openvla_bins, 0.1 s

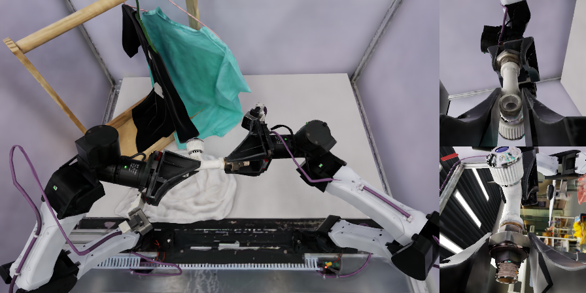R 25 33 580, -98 3 -18, -12 61 78, 40. L -56 48 564, 98 21 4, -12 42 90, 23. Camera 970, -4 -49 -87

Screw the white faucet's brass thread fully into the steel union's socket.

128 128 128 128 128 128 82 128 128 128 128 128 128 31
